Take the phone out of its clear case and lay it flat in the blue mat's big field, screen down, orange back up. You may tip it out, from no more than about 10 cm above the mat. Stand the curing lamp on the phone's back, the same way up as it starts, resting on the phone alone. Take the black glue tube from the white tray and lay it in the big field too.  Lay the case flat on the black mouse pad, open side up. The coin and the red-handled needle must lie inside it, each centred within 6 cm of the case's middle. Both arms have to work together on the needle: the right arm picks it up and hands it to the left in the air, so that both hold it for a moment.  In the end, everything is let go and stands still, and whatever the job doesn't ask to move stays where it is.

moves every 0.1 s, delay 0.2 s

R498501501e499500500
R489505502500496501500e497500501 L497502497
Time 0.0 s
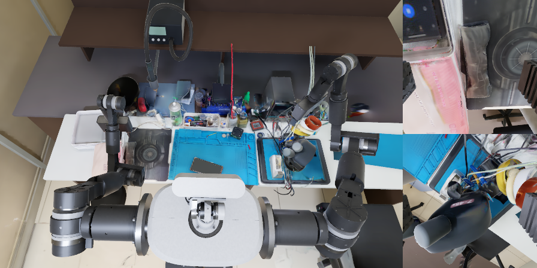C562 R610722392499600501578500563080e648720360 L402781400502600498600498496080e409770343

R479508503500492501500e495500502 L497502497
R471511503500490501500e493498503 L498501498
R462513502499487502500e491497504
R454517500498485503500e489496505
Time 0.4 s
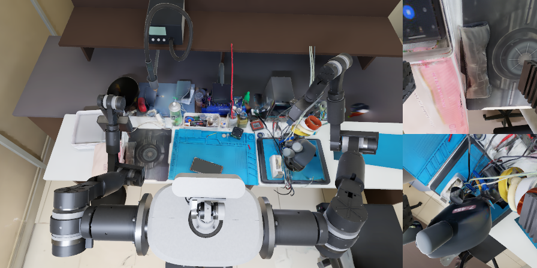C562 R603724393498600501572501569080e647719361 L402781400502600498600498496080e409770344

R447521497498483504500e488495505
R443524491497482504500e487494506
R441527484495482504500e486492506
R440530478494482504500e485491506
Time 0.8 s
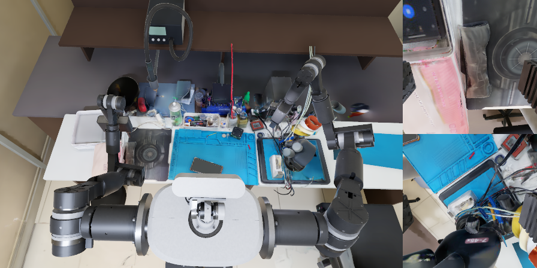C562 R581732393491600498552507585080e643716363 L402781400502600498600498496080e409770344

R441533472493483504500e485490507
R444536467491484504500e485488507
R450538462490486503500e485487506
R456539460490489503500e485486506
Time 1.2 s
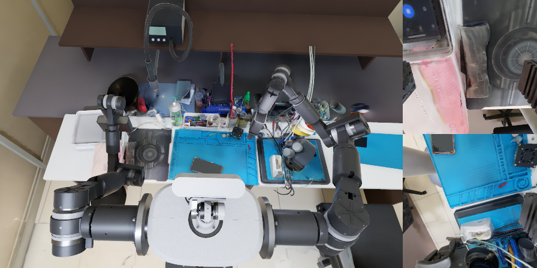C562 R555746383485598484528520594080e637712366 L402781400501600498600498496080e409770344

R463540460490492502500e486485506
R471542461490494501500e486484506
R478542465491496500500e487483505
R486541471492499499500e487482505
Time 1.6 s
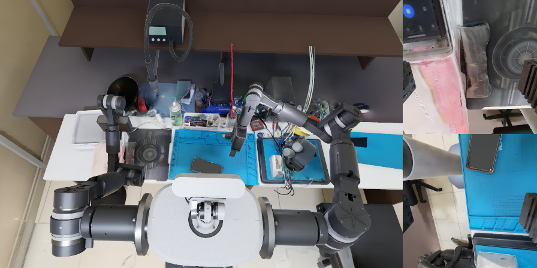C562 R537762367482593467514535593080e632705368 L402781400501600498600498496080e409770344

R491541477493502498500e487482505
R497540484495504497500e487482504
R502538490497504497500e488482504
R505535496499505496500e489483503
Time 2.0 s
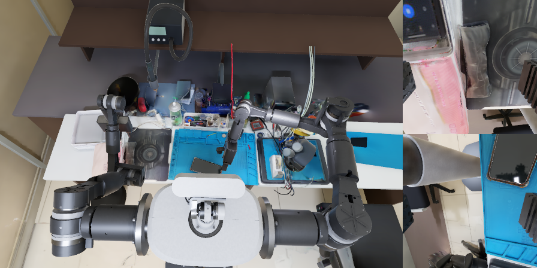C562 R532779358482589458516545588080e628697370 L402781400501600498600498496080e409770344

R508532501500506496500e490484502
R509528504500506497500e492486502
R510524506501505497500e493488501
R509519506502504498500e494490501
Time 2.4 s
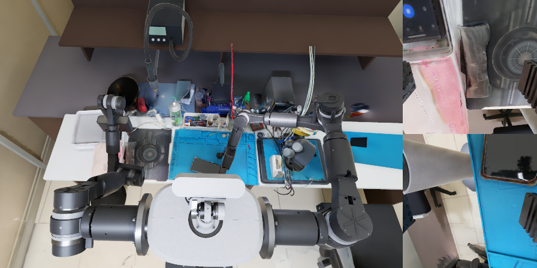C562 R534792358481589459526545586080e624691372 L402781400501600498600498496080e409770344

R507513505501503498500e495493501
R505508502e496497501
R501504499e498500500
R500502498
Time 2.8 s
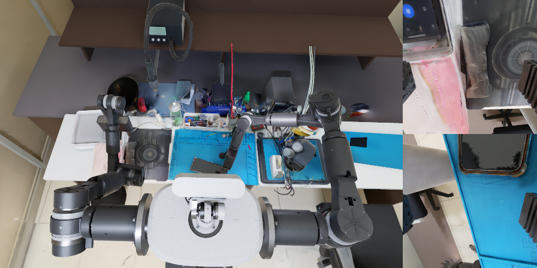C562 R537797361482590462531542585080e622687372 L402781400501600498600498496080e409770344

R499502498
R499502497
R499502497
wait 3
R500508500501500500460 L507501499499504499500
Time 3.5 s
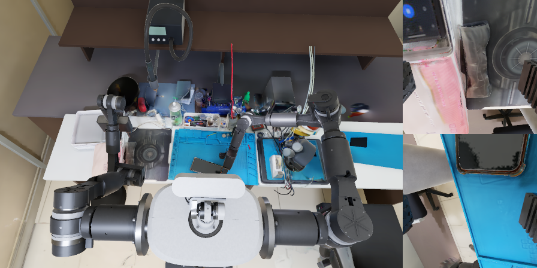C562 R537797361482590462531542585080e621687372 L402781400501600498600498496080e409770343

R500516499501500500460 L513503498499507499500
R500518498500500500460 L526505494497515497489
R500518499499500500460 L539508491495522496489
R500510499500500500469 L549509490495527495485
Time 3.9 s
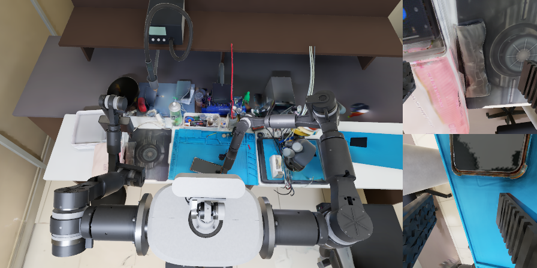C562 R537802361482591462531542585031e621690372 L407781399503600495599496484073e411770343

R500503499500500500489 L555511487494531494488
L556511487494532494485
L556510487494532494488e508499501
L557510487493532494485e505497504
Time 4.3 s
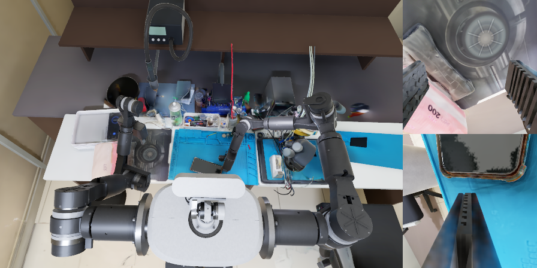C562 R537805361482591462531542585000e620692372 L429786393506599485581486442052e417771342

L554511488494532495488
L554511488494532494485
L556510487493532494487
L556509488494532495485e508486516
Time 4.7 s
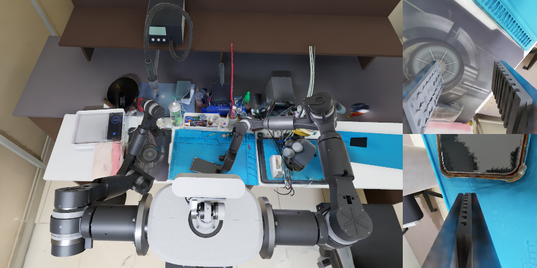C562 R537805361482591462531542585000e620692372 L454791386504596471541472413030e422769344

L555509488494531494488e507481520
L552509489494532495488
L554509489495532495491
L541516492496522496491e514479516
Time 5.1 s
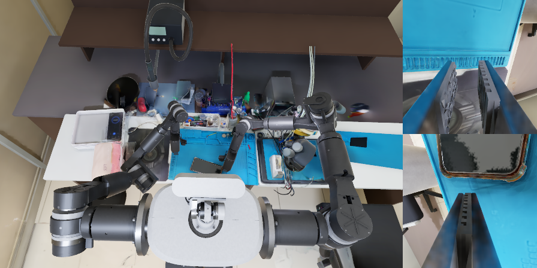C562 R537805361482591462531542585000e620692372 L478796380496592462492462408009e428763349

L526523495497514498494e504484514
L507519500499507501500
L501512500
L500506500
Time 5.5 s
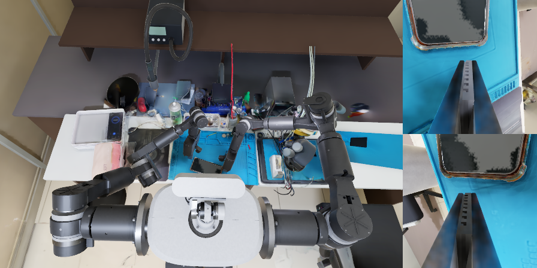C562 R537805361482591462531542585000e620692372 L490804377489591459469458415000e433756354

Le495499503
Le495498503
hold
hold
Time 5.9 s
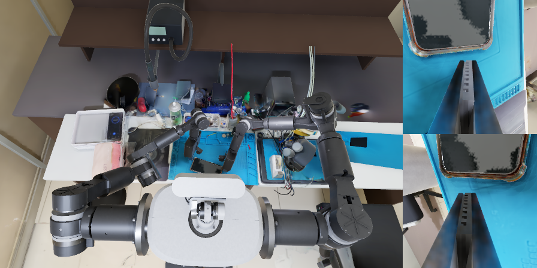C562 R537805361482591462531542585000e620692372 L491805377489591459468458415000e433756355

hold
R500502500 L500503499
R499505499 L499505499
R499510498 L498510499
R499515497 L498515499e491502501
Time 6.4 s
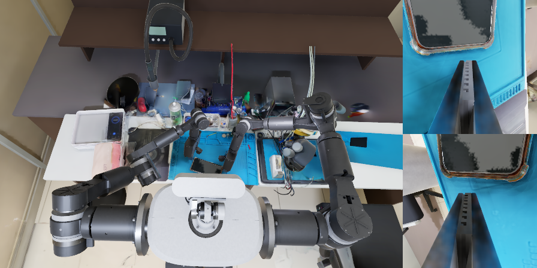C562 R537806360482591462531542585000e620693372 L491805377489591460468458415000e432756355

R499516497 L498516499e491502501
R499516498 L496516500
R499512499 L498511499
R500507499 L499506499
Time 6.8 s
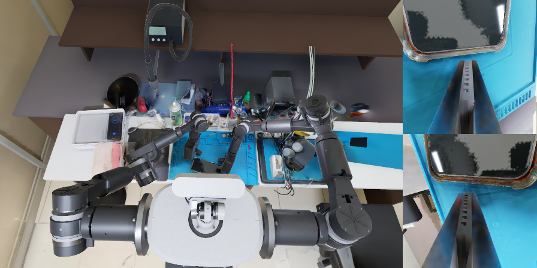C562 R537812360482591462531542585000e619697372 L490812377490591460468458415000e431757355

R497502500 L503502499500499499500
R494499501500500501500 L506500498
R493499502501500502500 L506499498
R495499502 L506499498
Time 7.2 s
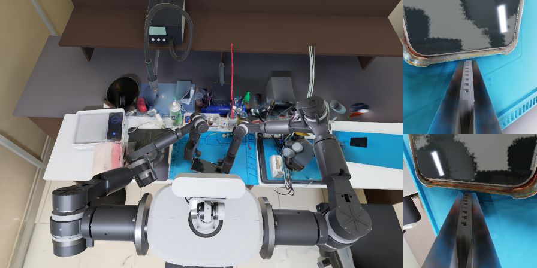C562 R536814360482591462531542585000e618699372 L490814377490591459469458415000e431757354

R497499501 L504499498
R498499501 L502500499
R498495501503500500500 L502496499502501498500
R497491501505500500500 L502492499505501497500
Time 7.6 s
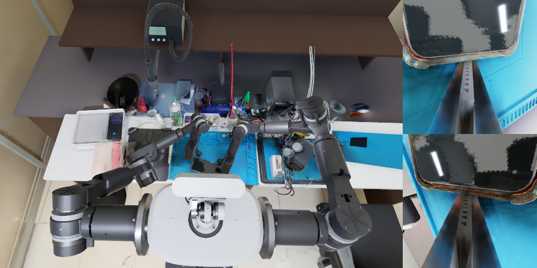C562 R536814360482591462530542586000e617697373 L491814377489591460470458414000e431758354

R498488504511499497500 L503490501510499496500
R498488508516498495500 L504489502515498495500
R500485514521494494500 L505489504521497493500
R502484520526493493500 L506489507525496492500
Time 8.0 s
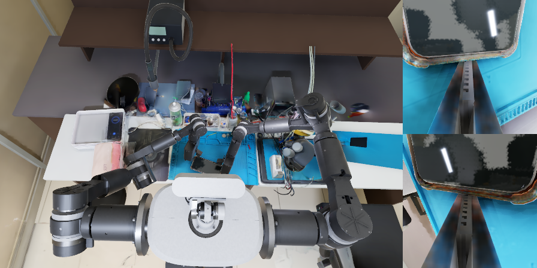C562 R536811361487596476532527591000e611687372 L491809378494596474470474408000e426761352

R503483523528491494500 L507490508527495492500
R503484525529490494500 L508491509527494493500e490527471
R503486525528490494500e457475486 L508492508526494494500e498528466
R503488524526490495500e472495492 L511494503523494494500
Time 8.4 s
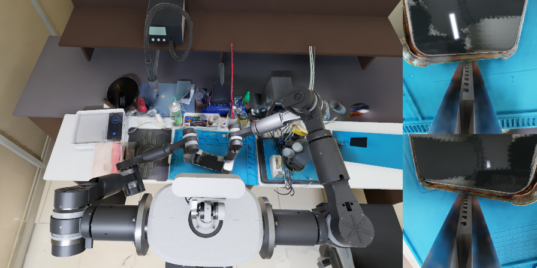C562 R540805372499599517524484596000e594668370 L493804385506598517478518404000e418770344

R502491521524491497500 L510494506524495496500
R503492520525491497500 L510495507525495497500e525536428
R503493519526491497500e484529503 L513499501523494496500e526532421
R502495517526491498500e494544509 L513501500523494497500
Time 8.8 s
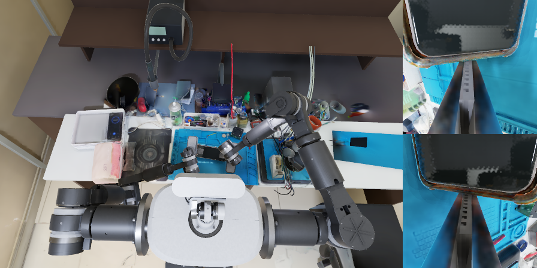C562 R544800385503583556510444582000e580667367 L496798391509582556490557419000e420781325

R502500510523494500500 L511500501523496499500
R501500508522494500500 L510500501523497500500e503511452
R499501502523496500500e504566505 L507501499523498500500e495509459
R500503497523498501500e506575502 L505503496523500500500
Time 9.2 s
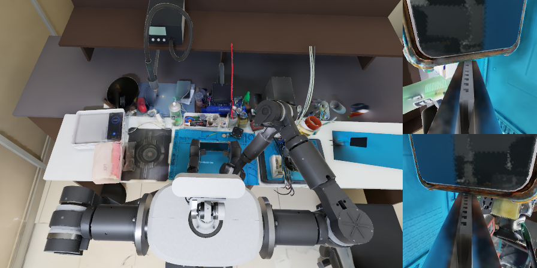C562 R547795394499554584500416554000e575684368 L499795395505554584499584446000e423790302

R499507492518499501500 L503503496520501501500
R499506493516500501500 L502503497517502502500e489503484
R497504495511499501500e507539495 L502502498512501502500e498502480
R498505494505499500500e512527498 L502505497506501501500
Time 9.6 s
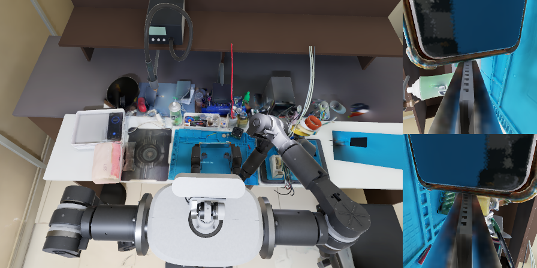C562 R547794394498523597499403523000e576707368 L500794395505523597500597477000e419792293

R500502498 L504502498
R498502498 L503501499e503500493
R497501499 L503499499e504500492
R497500499 L503500498
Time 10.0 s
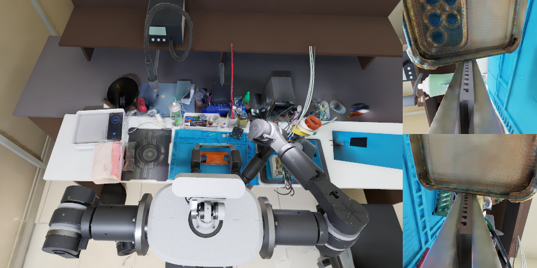C562 R547795394497518598498402518000e578716367 L499795394505518598500598482000e418793290

R498500499 L503500499
R498500500 L503500499
R497500500 L503500499
R497500499 L503500499
R497500499 L503499499
R498500500 L504499500
R498500499 L503500500
R497500499 L503500499
R497500500 L503500499
R497500499498500501500 L504500499498501500500
R497500498495500501500 L504500499495500500500
R496499498490500500500e525492509 L504499498490500499500e523497475
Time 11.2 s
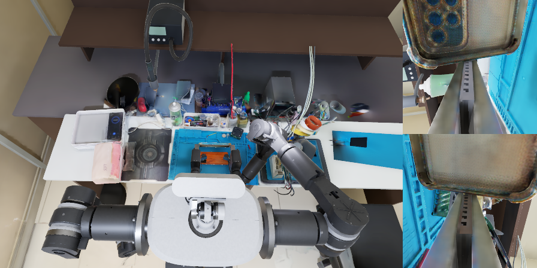C562 R547796393498519598498402519000e580715368 L499795394505519598499598481000e420793286

R496499498486500500500e536488512 L505499497486501499500e530496470
R500499498482501501500 L505501495482500497500
R499498498480500501500 L506499495480501497500
R498497499481500501500e538473509 L506498495480501498500
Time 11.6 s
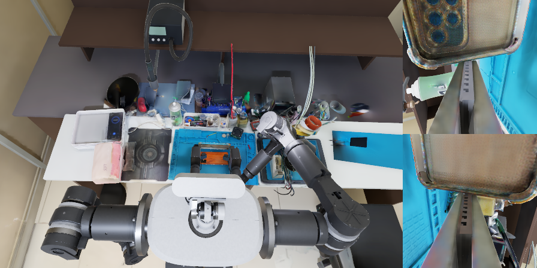C562 R547797391498540592498408540000e591709371 L499797393504539592498592461000e429791280

R498497499481500501500e539476507 L506498496480500498500
R500499498480501501500 L506498496480500497500e525491525
R499498499480501501500 L506498496480500497500e510494546
R498499499478501502500 L505496498479501499500
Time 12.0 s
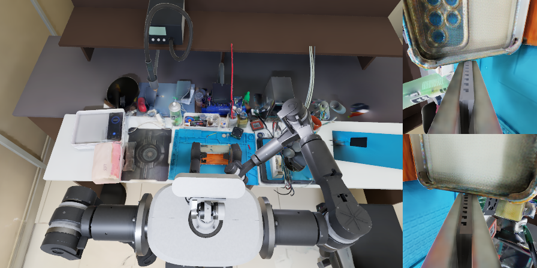C562 R547799389498567574498426567000e605697373 L499799390504568573499574432000e441787284

R498499499478501501500 L505496500478501499500
R498499500477502501500 L505497500478501498500e497485568
R497501499476502501500 L504497500477501499500e494481566
R497502500475502502500 L503498502477501500500
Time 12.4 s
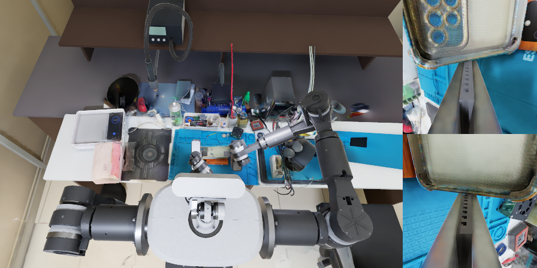C562 R548801386498589545499455589000e617689373 L500801386504590544500544410000e444782306

R497504498474502502500 L503501501476501499500
R498507499474502501500e511517499 L503503500474501499500e494473552
R497509498473502501500 L502504502474501499500e493471551
R496510500474502501500 L500506505476500499500
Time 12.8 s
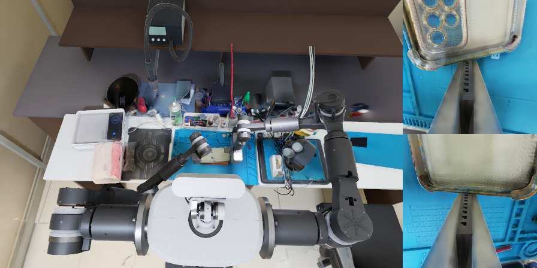C562 R548804384498600505500495600000e624691371 L500805383504600503499503400000e443773328

R495512500475502501500 L500508504476500500500
R496514499479502501500 L501508504480500499500e495472535
R497516500484502501500 L498509506485500500500e494475529
R496511500490502501500 L497507505491500500500
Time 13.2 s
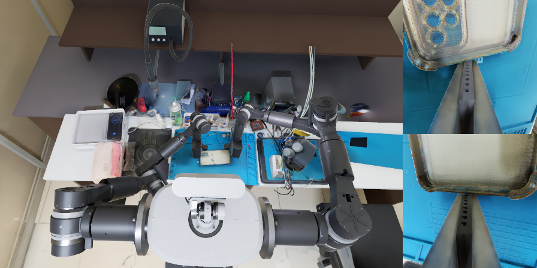C562 R549808383496595469501531595000e622703371 L500809383504594467498468405000e442762344

R496507499494501501500 L499503503495499500500
R501503500497500499500 L497501501e489491513
R504501500499500497500 L494499501499500501500e483494514
R504498500 L491499503
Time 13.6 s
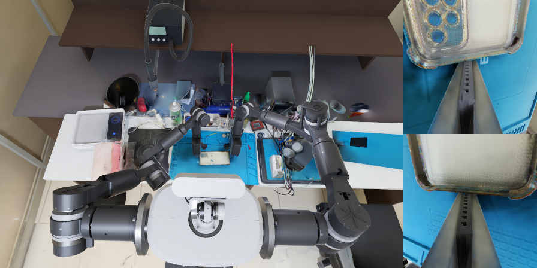C562 R548812383495591458502542591000e618710371 L500811383504590457499457410000e441756351

R504497500 L494498501
R503494501 L497494500e487495510
R501491500 L499491500e485491513
R497486510504499499514 L496485514504500501514
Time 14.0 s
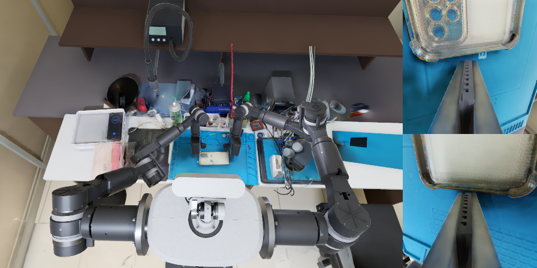C562 R548810383495591458501542591000e617709371 L499810383504590457498457410000e437754355

R494482520507497499508 L497480524506498501507
R488486536513495499508 L498480539509497500507
R482493548518493498508 L497482551513496500508e491470524
R479494550519492497515 L496482554514495501513e490467524
